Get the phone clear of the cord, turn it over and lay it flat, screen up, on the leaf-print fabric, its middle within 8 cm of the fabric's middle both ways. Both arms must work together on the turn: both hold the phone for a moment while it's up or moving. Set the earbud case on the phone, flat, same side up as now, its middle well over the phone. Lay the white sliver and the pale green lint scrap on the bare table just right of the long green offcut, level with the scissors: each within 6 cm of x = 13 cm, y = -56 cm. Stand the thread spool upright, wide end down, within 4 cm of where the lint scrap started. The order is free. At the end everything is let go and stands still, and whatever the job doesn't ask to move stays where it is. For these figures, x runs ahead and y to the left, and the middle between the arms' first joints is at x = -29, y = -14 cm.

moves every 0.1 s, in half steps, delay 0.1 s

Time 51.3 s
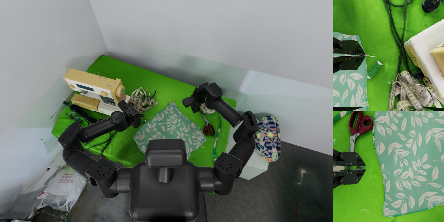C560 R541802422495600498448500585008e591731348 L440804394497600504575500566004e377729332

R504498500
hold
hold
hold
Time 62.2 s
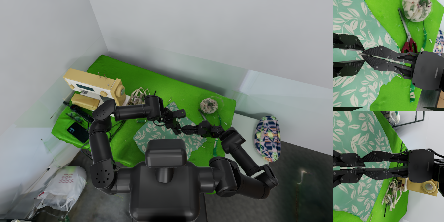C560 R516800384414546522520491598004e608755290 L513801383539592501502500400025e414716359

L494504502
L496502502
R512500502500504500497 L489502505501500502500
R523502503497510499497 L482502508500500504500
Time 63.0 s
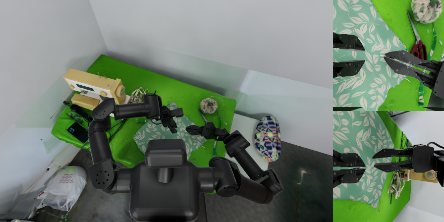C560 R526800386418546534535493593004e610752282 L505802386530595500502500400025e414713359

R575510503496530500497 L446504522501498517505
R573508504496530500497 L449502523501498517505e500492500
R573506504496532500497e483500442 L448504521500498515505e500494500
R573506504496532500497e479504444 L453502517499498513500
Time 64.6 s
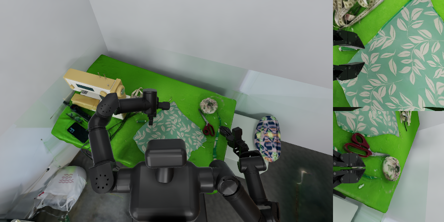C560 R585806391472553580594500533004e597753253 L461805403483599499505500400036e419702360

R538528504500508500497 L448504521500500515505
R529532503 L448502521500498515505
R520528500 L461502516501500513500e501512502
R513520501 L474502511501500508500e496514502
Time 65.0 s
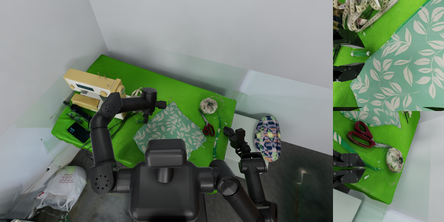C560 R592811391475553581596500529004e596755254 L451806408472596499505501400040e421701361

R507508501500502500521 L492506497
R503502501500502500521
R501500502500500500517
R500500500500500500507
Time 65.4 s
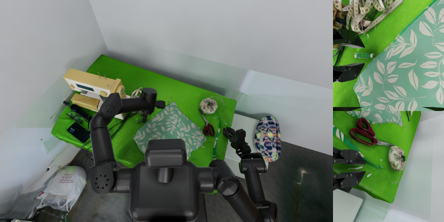C560 R593813391476553581596500528021e596755254 L449806409470595499506501400041e421703361

hold
hold
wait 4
R501482497
R501462493
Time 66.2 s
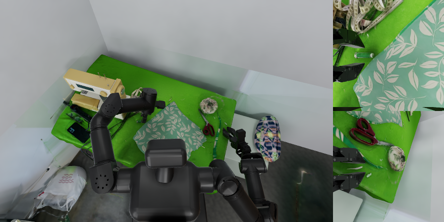C560 R593812391476553581596500528023e596755254 L448806408470595499506501400041e421703361

R503446492
R502446490
R501452493
R501462493
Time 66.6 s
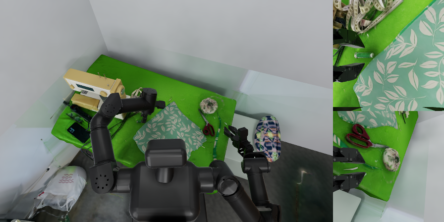C560 R593803389476553581596500528023e597752252 L448806408470595499506501400041e421703361

R502468495
R503480497e494502496 Le494512500
R501484497e494504496 Le494512500
R499482498 L503504497
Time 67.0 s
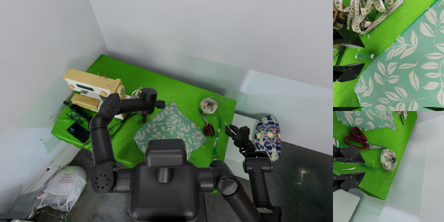C560 R593798388476553581596500528023e597751250 L448806409469595499506501400041e420704361

R500482500
R501486497
R501486497 L497498503
R501486497
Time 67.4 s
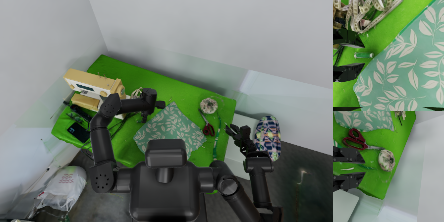C560 R593794388476553581596500528023e597750250 L449806409470595499505501400041e420704361

R501490497
R501496497
hold
hold
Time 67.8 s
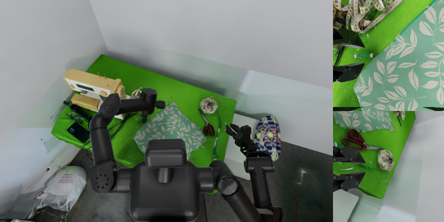C560 R593793388476553581596500528023e597750249 L448806409470595499506501400041e420705361

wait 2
L498512501500502500492
L496526500500502500492
L495536498498502501490
L496540500498502501494
L498532501
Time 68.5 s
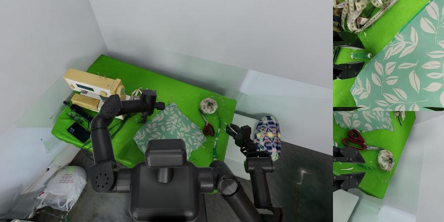C560 R593793388476553581596500528023e597750249 L448811409470595499505500400032e420707361

L499522498
L500510500500500500477e495514498
L500504500500500500477e493510499
L501502497499500498484
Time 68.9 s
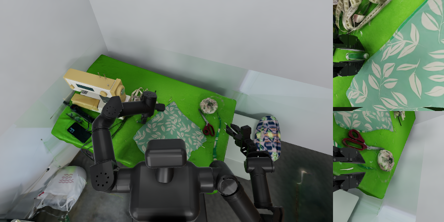C560 R593793388476553581596500528023e597750249 L447815409469595499505501400017e420711361

L501500497500502500491
L501500497500502500491
L501500497500500500491
L502486499
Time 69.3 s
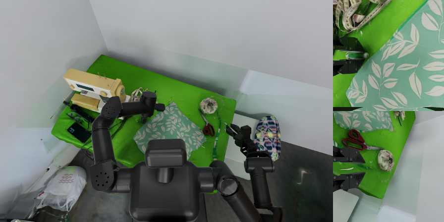C560 R593793388476553581596500528023e597750249 L447815409470595499504501400017e420710361

L502472499
L510448502
L517434504
L519442505
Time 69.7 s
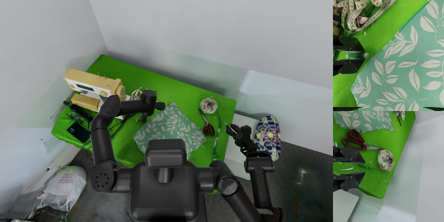C560 R593793388476553581596500528023e597750249 L449806408470595498505500400017e420706361

L518458506
L509480501
L503492503e496504500
Le496508500
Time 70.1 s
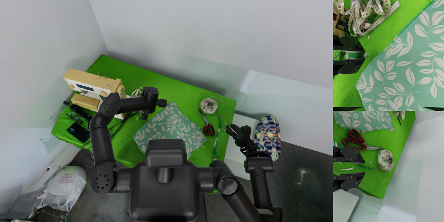C560 R593793388476553581596500528023e597750249 L451801409470595499504501400017e421702361

hold
hold
hold
hold
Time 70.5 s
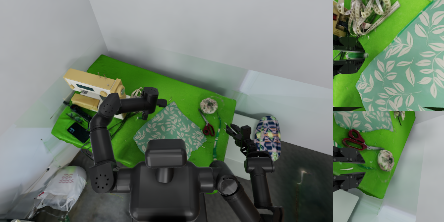C560 R593793388476553581596500528023e597750249 L451801409470595499504500400017e420703361

hold
L512498502502498495490
L523500503504496490490
L544500506509492479490
L561502507513488473490
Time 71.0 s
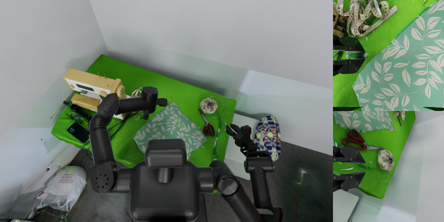C560 R593793388476553581596500528023e597750249 L454801410475597502507503400017e419705360

L570500508513488469490
L574502506512488467490
L570502508513486469490
L571502505513488469490
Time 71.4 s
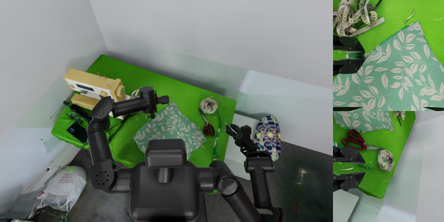C560 R593793388476553581596500528023e597750249 L468801413495599511518512402017e413713359

L573500504512488467490
L571500505512486467490
L571500505512486467490
L571502505512488467490
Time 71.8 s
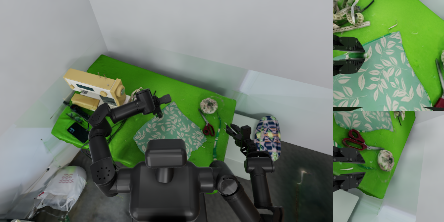C560 R593793388476553581596500528023e597750249 L484801416519595524532518407017e410728355

L570502506512488467490e494560476
L571502505512488467490e496558476
L565500510513486469490
L569502504510486468490
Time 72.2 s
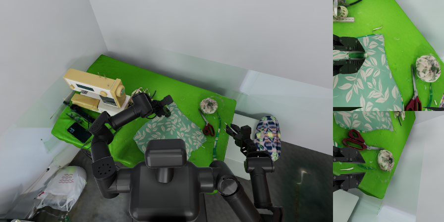C560 R593793388476553581596500528023e597750249 L497800418536585537545519413016e409742350

L572502502510488468490
L571502505513488469490
L568502507513488469490
L569504504513488469490
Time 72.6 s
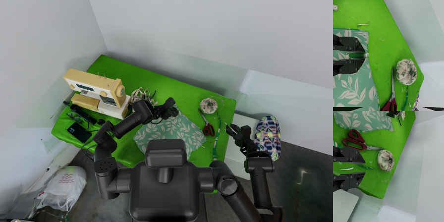C560 R593793388476553581596500528023e597750249 L512800421551571550557516419016e412754343

L567504505513488469490
L569506504511488469490
L563508506511486469490
L565508505511486469490
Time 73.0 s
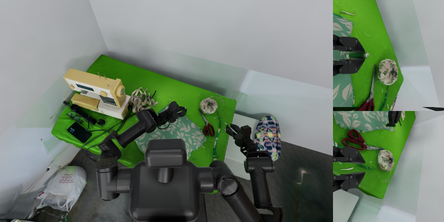C560 R593793388476553581596500528023e597750249 L526798423560551562567510427016e418765335

L561512505511488469490
L557514502509490475490
L534520499505492485490
L528520499504494488490
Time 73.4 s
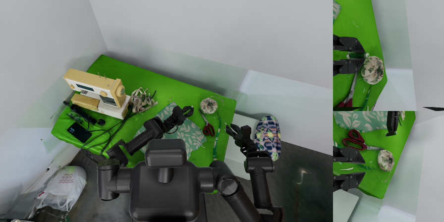C560 R593793388476553581596500528023e597750249 L537798425562535570574503433016e426771329

L523522503504494490490
L521524498501498493490
L510524498
L502524499e501494508
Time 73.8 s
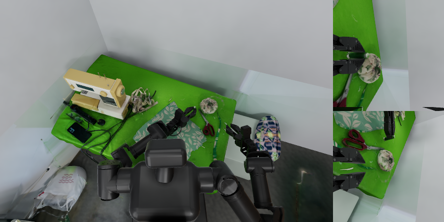C560 R593793388476553581596500528023e597750249 L540802426562530572576500435016e430773327

L503522497e498494510
L500518500
L501514502
L502514499
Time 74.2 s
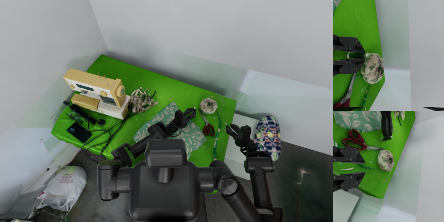C560 R593793388476553581596500528023e597750249 L540805425562530572576500435016e431773327

L504514498
L504512498
L503510497e498494510
L503504497e496494510
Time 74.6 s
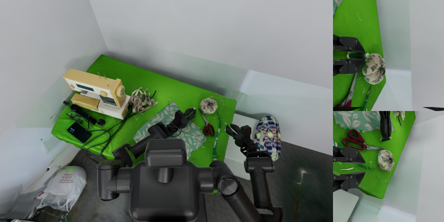C560 R593793388476553581596500528023e597750249 L541807425563530572576499435016e431773328

hold
hold
hold
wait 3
L500502500500498500528
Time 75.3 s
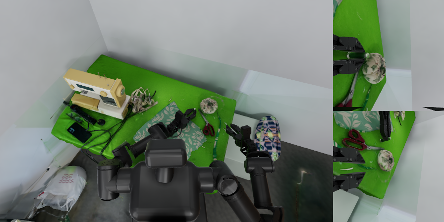C560 R593793388476553581596500528023e597750249 L541807425563530572576500434016e431772328

L500502500500498500528
L501500497500500500522
L501500497499500498509
hold
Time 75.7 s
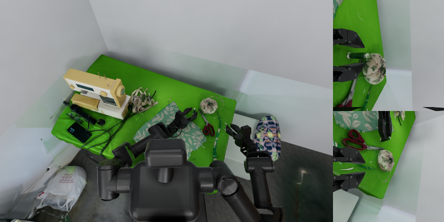C560 R593793388476553581596500528023e597750249 L541807425562530572576500435042e431772328

hold
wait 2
L483484485
L468468470
L452466468497496499500
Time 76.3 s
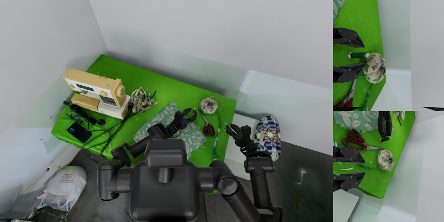C560 R593793388476553581596500528023e597750249 L537805422562530573576499435043e426773327

L446470468493492499500
L449476471491492499500
L446480479490490498507
L437484483488488496507
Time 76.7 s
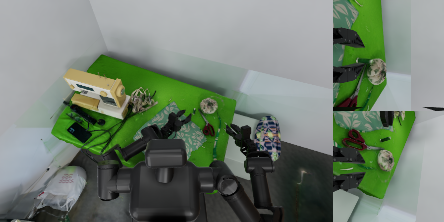C560 R593793388476553581596500528023e597750249 L526800417557535575581495441045e415773322

L431490485486486497505
L431488485486486497506
L431488485486486497500
L432490487487484499500e468502466
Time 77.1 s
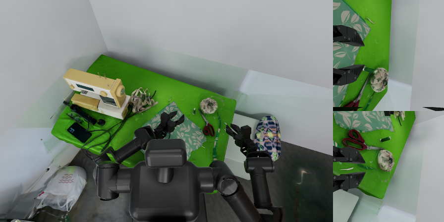C560 R593793388476553581596500528023e597750249 L511799414549542576586487451052e406773317

L432488487487484499505e472504464
L430488483486486497500
L427488487488486496500
L430490488486486497505
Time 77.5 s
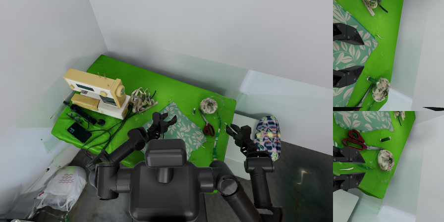C560 R593793388476553581596500528023e597750249 L496798411541550576591481463057e399772311

L429492486487484499500
L428488489488484498500
L431492485486486497500
L430490488487486499500e480494472
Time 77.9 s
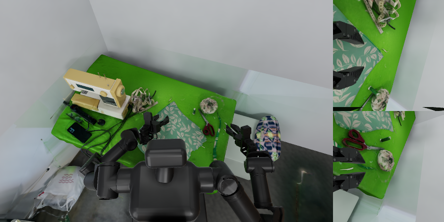C560 R593793388476553581596500528023e597750249 L482797408534558574594476476060e393770305

L430488488487486499506e481496471
L429488486486484497506
L426490489487484499507
L428490489487484499500
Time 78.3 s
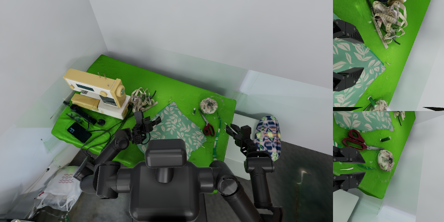C560 R593793388476553581596500528023e597750249 L467795405527566570596473489066e387767301

L428490489487484499505
L428490489487486499500
L428490489487486499505
L426490489487484499500e478482479
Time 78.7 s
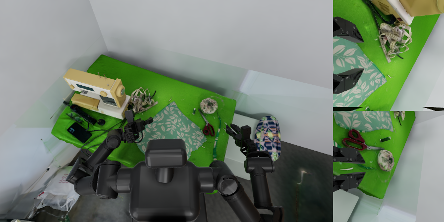C560 R593793388476553581596500528023e597750249 L453794402520573565596471503071e381762297

L428490489487484499505e480482478
L427490487487484499500
L426490488489484500505
L428490489488484498500
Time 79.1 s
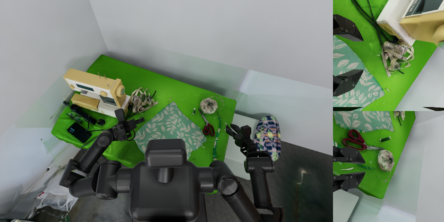C560 R593793388476553581596500528023e597750249 L438792399514579559594471517076e376757294

L429492486487484499505
L426492488485484500500
L426494488485484500505
L423492491487484499500
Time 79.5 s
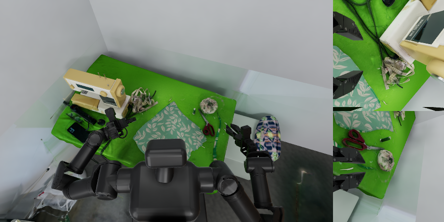C560 R593793388476553581596500528023e597750249 L424791396509585551591472530081e371751291

L424492490487484499505
L424492488485484500500
L426494488485484500505e472448490
L424494488487484499500e472442490
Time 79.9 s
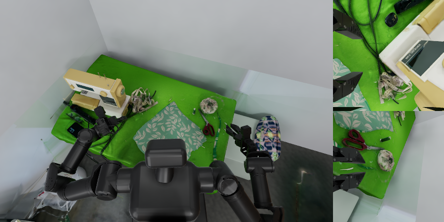C560 R593793388476553581596500528023e597750249 L411790393506590543587474541086e367745289

L425494486487484499505
L425494486485484500500
L426492488485484500505e483458496
L426492489487484499500e484454498
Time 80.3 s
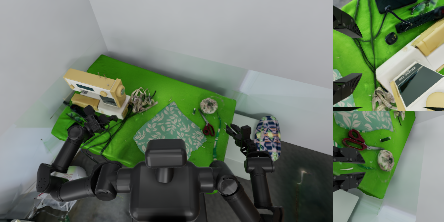C560 R593793388476553581596500528023e597750249 L395788390502595532581479555091e363736287

L426494488487484499500
L425496486485486500500
L424496490487486501500
L424496490487486501500e490460506
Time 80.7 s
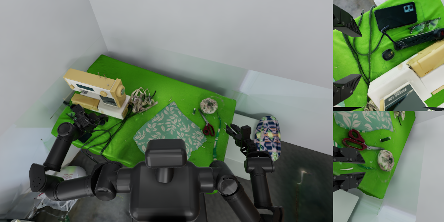C560 R593793388476553581596500528023e597750249 L380787387500597523575485565094e361729288

L426498489487486499500e489454509
L423498491487486499500
L426502489488486498500
L424500490489486500500
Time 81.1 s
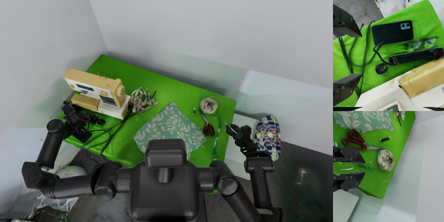C560 R593793388476553581596500528023e597750249 L366787385500599514568490573094e359721291

L424500490488488498500
L424502490487488499500
L426506489487488501500
L430510488487488501500
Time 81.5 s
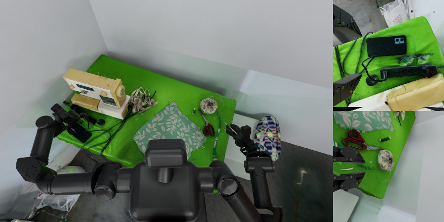C560 R593793388476553581596500528023e597750249 L351786383500600506562495579094e359713296

L444526491489490500500
L453538496492492501500
L471556497494496500500
L483562501
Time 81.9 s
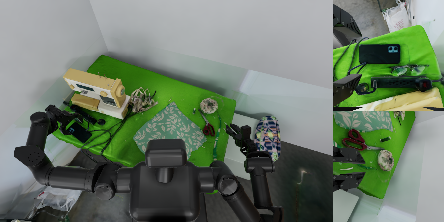C560 R593793388476553581596500528023e597750249 L343793384501600502557498582094e360706304

L491548495e504506520
L491538495e503512512
L497532503
L497530503
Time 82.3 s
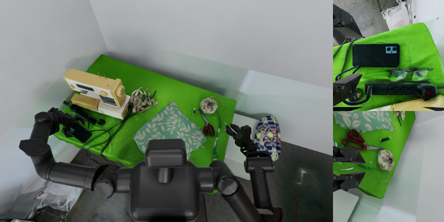C560 R593793388476553581596500528023e597750249 L342802384501600501557499582094e361706309

L495524504
L496520502
L496514500
L497512499
